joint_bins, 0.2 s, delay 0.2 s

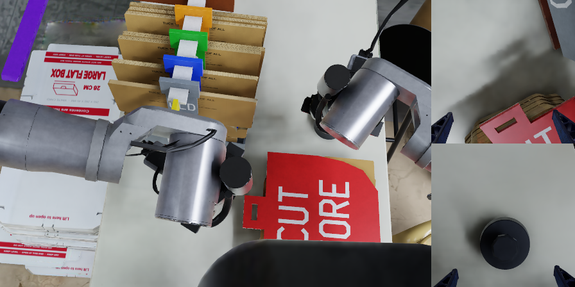R joints -60 -43 56 -85 -43 77 -16, 492 -200 83, 40 -13 -91, -33 -94 -1, 84. L joints -88 48 -85 -120 69 70 -68, 313 40 146, 19 -6 -98, 85 -49 20, 89. Camera 121 38 891, 36 1 -93, 3 -100 0

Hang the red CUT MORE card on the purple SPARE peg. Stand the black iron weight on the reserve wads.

128 128 128 128 128 128 128 209 131 120 129 137 130 127 118 222
